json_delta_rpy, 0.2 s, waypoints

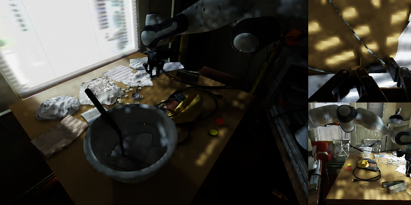R 698 -352 15, -1 1 -100, 74 67 0, 39. Camera 474 476 520, 20 -74 -65, -96 -26 0

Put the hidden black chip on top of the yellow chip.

{"arm": {"position": {"x": 4.4, "y": -2.6, "z": -3.5}, "rotation": {"roll": -0.6, "pitch": -0.5, "yaw": -0.6}, "grip": 0.44}}
